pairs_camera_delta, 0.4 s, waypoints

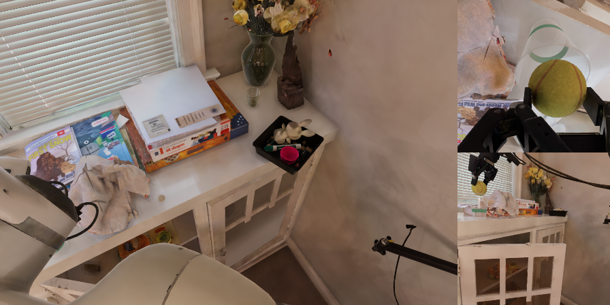R -448 162 654, -33 38 86, -60 62 -50, 58. Camera 1153, 1 -62 -78

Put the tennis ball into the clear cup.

position x=-4 y=-13 z=-9 rotation rx=+0.3 ry=-0.6 rz=+0.0 grip=-40
